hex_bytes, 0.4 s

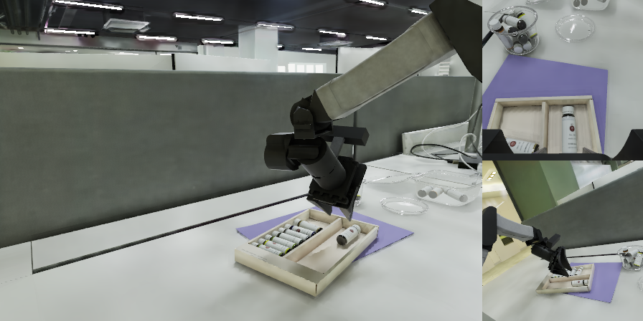R 199 253 618, 53 63 57, 72 2 -69, 43. Camera 330, -1 21 98, 100 3 0

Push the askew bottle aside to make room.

7F58058007ED8057F36E6
